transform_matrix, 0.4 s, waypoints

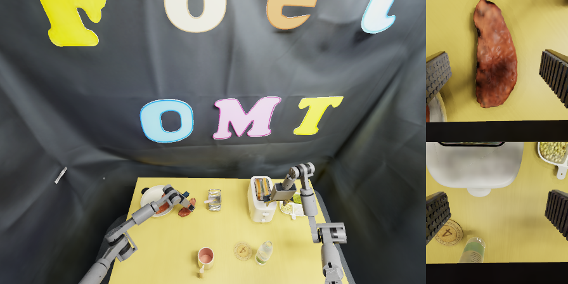R 537 -372 227, 10 -1 -100, 3 -100 1, 81. L 622 106 65, 27 -22 -94, -63 -78 0, 79. Camera -51 -6 1287, 70 -3 -71, -1 -100 3
right matrix: 0.995 0.026 0.096 0.537 0.026 -1.000 -0.007 -0.372 0.096 0.009 -0.995 0.227; gripper: 0.081
left matrix: 0.732 -0.627 0.267 0.622 -0.587 -0.779 -0.218 0.106 0.344 0.003 -0.939 0.065; gripper: 0.079

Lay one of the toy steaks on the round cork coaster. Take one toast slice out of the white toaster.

right matrix: 0.978 0.122 0.169 0.615 0.123 -0.992 0.007 -0.304 0.168 0.014 -0.986 0.242
left matrix: 0.732 -0.627 0.266 0.622 -0.587 -0.779 -0.218 0.106 0.344 0.003 -0.939 0.065; gripper: 0.081
